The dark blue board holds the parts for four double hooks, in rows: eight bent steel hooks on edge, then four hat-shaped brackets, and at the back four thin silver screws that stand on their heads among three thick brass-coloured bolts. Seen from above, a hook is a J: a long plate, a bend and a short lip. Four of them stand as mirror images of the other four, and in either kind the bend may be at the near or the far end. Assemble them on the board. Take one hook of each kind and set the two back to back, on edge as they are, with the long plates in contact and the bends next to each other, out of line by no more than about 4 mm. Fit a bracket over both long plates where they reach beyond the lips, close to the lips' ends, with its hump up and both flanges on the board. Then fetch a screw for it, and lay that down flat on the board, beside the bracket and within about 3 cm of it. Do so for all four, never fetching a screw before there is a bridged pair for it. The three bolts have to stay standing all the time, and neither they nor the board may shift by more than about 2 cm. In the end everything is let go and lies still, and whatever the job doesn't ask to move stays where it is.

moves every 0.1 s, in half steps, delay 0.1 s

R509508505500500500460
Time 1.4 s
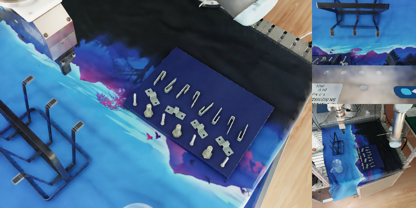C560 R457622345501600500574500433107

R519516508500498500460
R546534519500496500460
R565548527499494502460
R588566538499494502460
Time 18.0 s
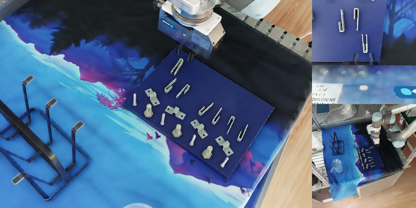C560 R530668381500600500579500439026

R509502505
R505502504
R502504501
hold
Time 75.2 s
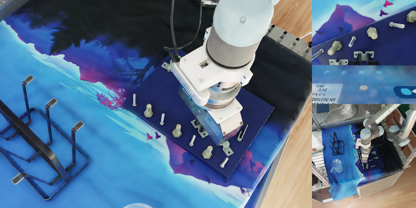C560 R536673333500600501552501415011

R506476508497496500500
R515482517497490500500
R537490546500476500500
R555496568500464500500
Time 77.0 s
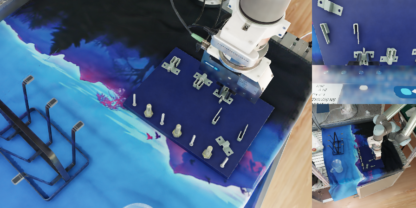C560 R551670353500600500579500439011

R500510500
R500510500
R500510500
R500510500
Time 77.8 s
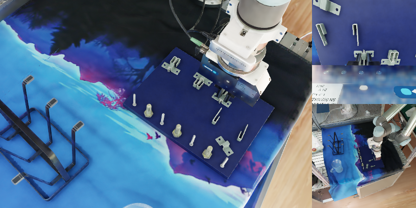C560 R551673353500600500579500439018

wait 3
R500494500
R500490500
R501482498
R500478497
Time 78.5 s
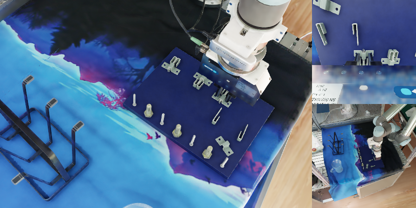C560 R551672354500600501579500439019

R496478489
R492484481
R483492458500498500500
R477496440500496500500
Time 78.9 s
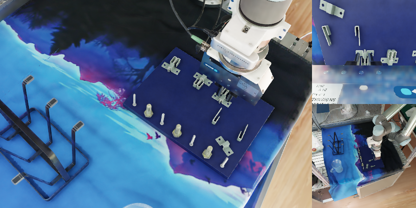C560 R550670350500600501580500440019

R479498444
R485498462497496500500
R493500484
R496498492
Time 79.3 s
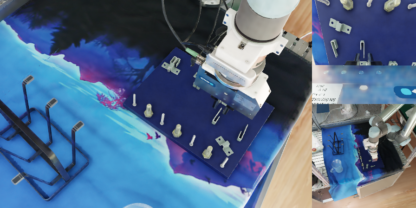C560 R547669343500600500581500442019

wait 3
R498498496
R496498492
R493500487
R492500481
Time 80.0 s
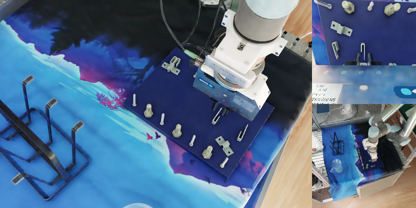C560 R547669342500600500581500442019

R491506482
R493512487
R497520495
R500526500
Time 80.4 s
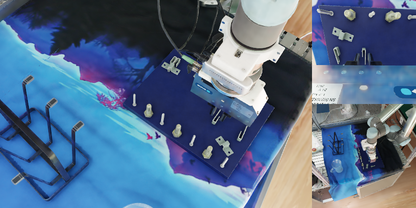C560 R546670339500600499581500442019

R502524501
R500520500
R500514500
R500510500
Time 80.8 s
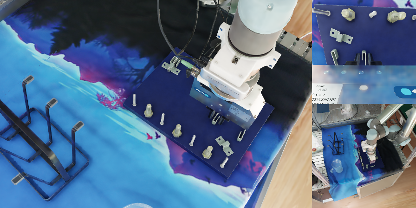C560 R546674339500600499581500442019

R502504501501500498488
R502502501501500498488
R499500502502500501495
R498500499
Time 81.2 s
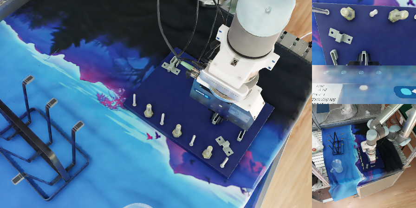C560 R546675339500600500581500442009

hold
hold
R500494500
R500486500
R500478500
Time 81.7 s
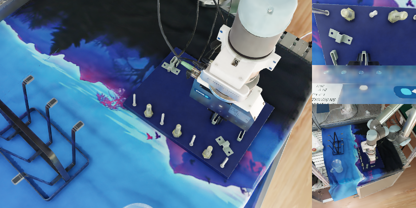C560 R546674339500600500581500442010

R500472500
R512476502
R522482502
R552492503500502500500
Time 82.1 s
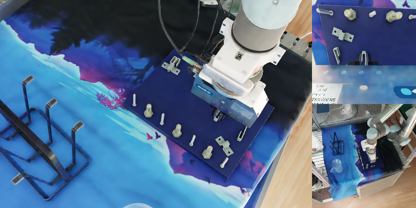C560 R547670339500600500581500442010

R573494505500504500500
R589498508
R589500511500504500500
R566500507
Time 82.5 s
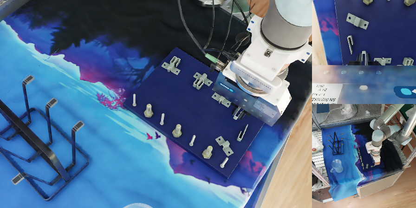C560 R560669340500600500580500440010

R545500505
R519500502
R510500500
hold
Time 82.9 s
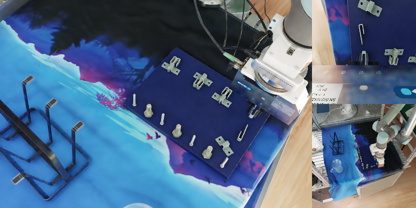C560 R567670341500600500580500439010

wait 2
R500504500
R500510500
R499518502
R500524503
R500524503
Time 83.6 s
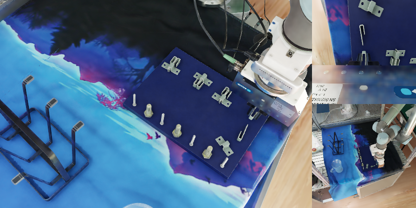C560 R567672340500600500580500439010

R499520502
R499514502500502500511
R499508502500502500511
R499504504501502498507
